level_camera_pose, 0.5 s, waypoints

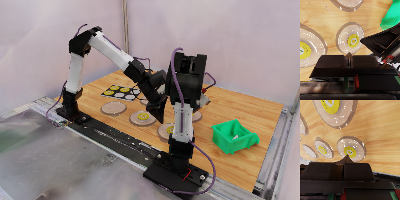R 126 559 816, -4 92 40, 60 34 -72, 0. L 52 557 820, 53 85 -1, 70 -44 -57, 0. Camera 621, 0 49 87, 100 0 0
R532640454496592540560534428000 L513639455553585499570456443000

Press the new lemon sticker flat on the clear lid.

R529642455505597523575511435000 L510641454570571498567433468000
